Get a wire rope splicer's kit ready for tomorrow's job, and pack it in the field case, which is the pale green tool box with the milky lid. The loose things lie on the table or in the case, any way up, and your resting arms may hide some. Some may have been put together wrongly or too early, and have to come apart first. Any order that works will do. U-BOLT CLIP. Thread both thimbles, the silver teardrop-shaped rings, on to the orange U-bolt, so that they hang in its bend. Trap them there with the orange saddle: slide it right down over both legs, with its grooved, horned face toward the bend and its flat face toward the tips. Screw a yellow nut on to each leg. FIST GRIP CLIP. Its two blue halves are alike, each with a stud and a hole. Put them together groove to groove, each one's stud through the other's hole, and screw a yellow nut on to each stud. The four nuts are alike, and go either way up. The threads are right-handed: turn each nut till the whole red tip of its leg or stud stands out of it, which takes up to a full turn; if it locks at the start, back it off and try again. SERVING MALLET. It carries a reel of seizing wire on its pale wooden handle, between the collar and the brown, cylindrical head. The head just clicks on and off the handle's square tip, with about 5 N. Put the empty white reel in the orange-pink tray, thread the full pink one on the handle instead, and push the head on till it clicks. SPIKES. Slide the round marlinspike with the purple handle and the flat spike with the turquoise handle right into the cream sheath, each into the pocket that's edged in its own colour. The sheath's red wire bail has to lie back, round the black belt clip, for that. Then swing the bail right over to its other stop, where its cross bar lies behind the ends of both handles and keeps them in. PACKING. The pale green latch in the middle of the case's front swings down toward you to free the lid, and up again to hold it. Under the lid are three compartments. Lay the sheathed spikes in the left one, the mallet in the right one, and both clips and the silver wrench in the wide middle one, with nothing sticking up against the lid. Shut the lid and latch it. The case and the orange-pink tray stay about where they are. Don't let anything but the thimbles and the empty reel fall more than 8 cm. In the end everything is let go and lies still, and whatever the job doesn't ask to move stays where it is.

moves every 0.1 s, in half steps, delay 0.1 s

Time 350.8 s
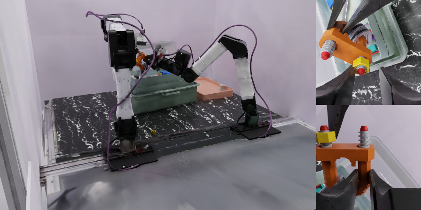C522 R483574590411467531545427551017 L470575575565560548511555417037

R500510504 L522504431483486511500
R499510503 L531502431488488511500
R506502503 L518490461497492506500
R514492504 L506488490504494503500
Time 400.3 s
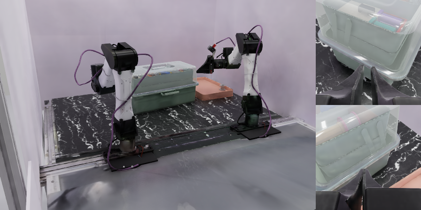C522 R558602650402508516516502599000 L454605579546504588589499454015

R513360491494522489500 L484476449499506498523
R514366463493526488500 L483476450499506498513
R512402416489530488500 L485482456496504497512
R509426389487530489500 L487486462496504497500
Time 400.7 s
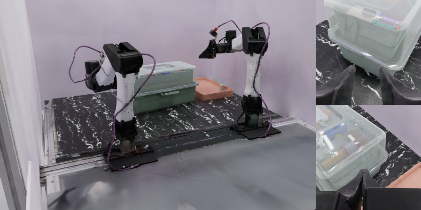C522 R561578645404512527527498596000 L450599573545503589589502454038

R509472368488532490500 L493496474495506496500
R505514359487532493500 L498502483495506496500
R505554364484534495500 L500504491495506496500
R506570375485538497500 L502504495495504496500
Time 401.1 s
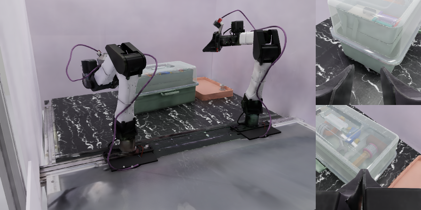C522 R562571620409514540540494592000 L449599570546503589589501454040

R503582387486540499500 L500500496
R501586395489544501500 L498498496
R492586416494544506500 L498496496
R486582435496546509500 L497494499
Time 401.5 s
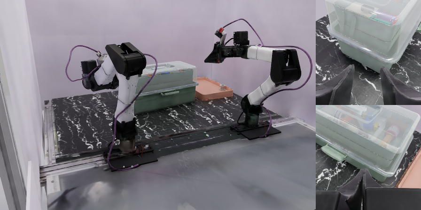C522 R560582596415513551551493586000 L449600569547504588589499453040

R476576459495544512500 L498494501
R470564473498544517500 L499494503
R456562485496540518500
R448556487498538522500
